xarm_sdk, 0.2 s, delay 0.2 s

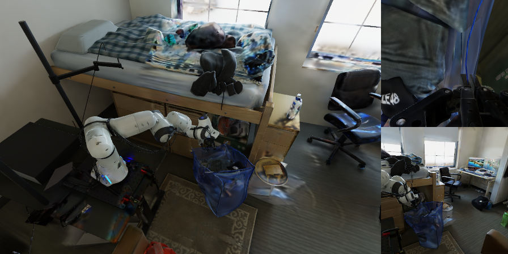R 591 -496 568, 5 -32 -95, 91 41 -9, 8. Camera -462 -648 1799, 69 24 -69, 33 -94 0
arm.set_servo_cartesian([591.4, -495.9, 567.8, -174.6, 18.1, 116.1])
arm.set_gripper_position(74)

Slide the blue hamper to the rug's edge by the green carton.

arm.set_servo_cartesian([622.8, -483.5, 592.7, -175.7, 20.7, 117.0])
arm.set_gripper_position(5)
